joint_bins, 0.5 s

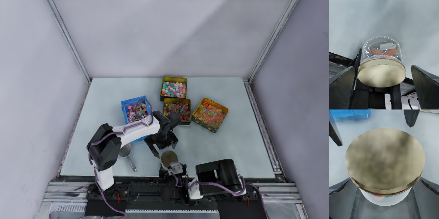R joints 96 116 32 48 80 37, 135 9 24, 97 22 -11, 22 -97 -1, 81. L joints -50 105 79 -65 -1 -85, 182 31 81, 0 1 -100, 56 -83 -1, 84. Camera -159 30 951, 56 0 -83, 0 -100 0

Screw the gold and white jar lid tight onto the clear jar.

128 128 128 128 128 128 209 121 128 127 128 128 121 255
